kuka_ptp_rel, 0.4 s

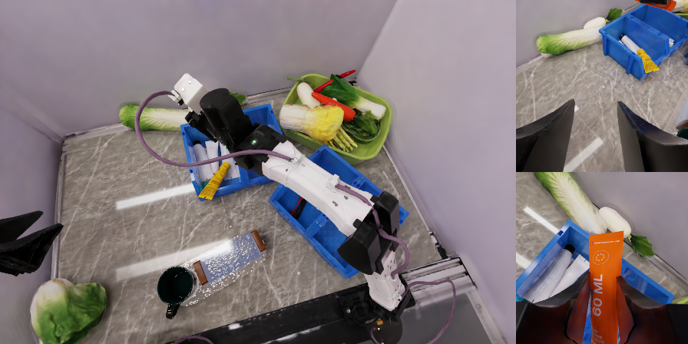R joints 34 128 122 -18 10 -17, 545 25 241, 84 38 -40, 52 -79 33, 30. L joints 36 76 71 -32 73 35, 334 366 308, 76 -63 -17, -64 -77 0, 50. Camera 140 -4 758, 39 -10 -91, -25 -97 0

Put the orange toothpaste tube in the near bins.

R: PTP_REL {A1 0.31, A2 -9.06, A3 -10.84, A4 -0.01, A5 5.67, A6 5.21}
R: GRIP(0.0)
L: GRIP(49.9)
